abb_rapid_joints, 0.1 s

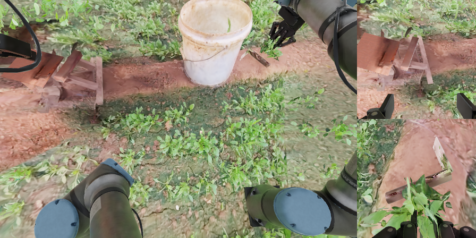R joints -97 -130 -66 -85 107 -122, 685 -467 125, -15 34 -93, 92 39 -1, 24. L joints -46 -54 -109 -87 72 41, 372 381 424, 47 -2 -88, -2 -100 1, 88. Camera 63 18 752, 39 -4 -92, -5 -100 2
T_ROB_R: MoveAbsJ [-97.0,-129.8,-66.4,-85.2,106.9,-121.8], vmax, fine, tool0;
T_ROB_R: g_MoveTo 24.1;
T_ROB_L: MoveAbsJ [-46.5,-53.8,-109.3,-87.0,72.1,40.6], vmax, fine, tool0;
T_ROB_L: g_MoveTo 87.6;

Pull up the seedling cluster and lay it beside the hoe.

T_ROB_R: MoveAbsJ [-97.0,-131.1,-68.0,-82.5,107.0,-121.8], vmax, fine, tool0;
T_ROB_R: g_MoveTo 24.5;
